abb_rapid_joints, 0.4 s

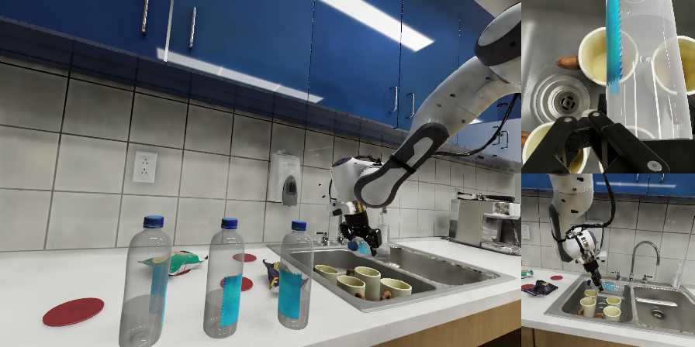R joints -58 30 46 -117 -68 130 -69, 581 -232 73, 7 -46 -89, -99 -16 0, 66. Camera 32 441 271, 91 -40 6, -40 -91 8
MoveAbsJ [-57.8,30.2,45.7,-117.1,-68.0,129.8,-69.2], vmax, fine, tool0;
g_MoveTo 66.5;

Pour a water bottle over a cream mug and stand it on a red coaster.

MoveAbsJ [-71.5,32.5,57.5,-110.6,-37.3,125.0,-97.5], vmax, fine, tool0;
g_MoveTo 26.4;
